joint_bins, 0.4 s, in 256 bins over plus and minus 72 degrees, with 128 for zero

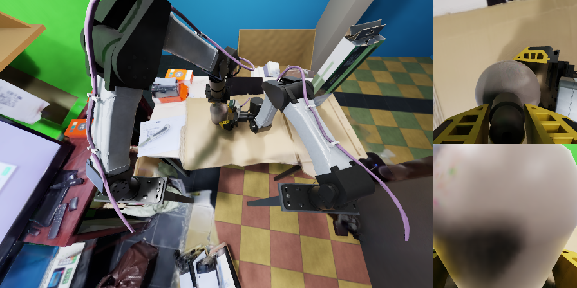R joints 18 176 84 74 -63 -15, 409 5 46, 14 98 -14, 99 -15 -1, 89. L joints -35 134 90 -32 -9 -30, 410 27 155, 30 -1 -95, -7 -100 -1, 29. Camera -37 4 640, 42 4 -91, 5 -100 -2

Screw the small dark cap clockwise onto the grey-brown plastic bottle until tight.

128 128 128 128 128 128 134 128 129 129 127 127 127 129
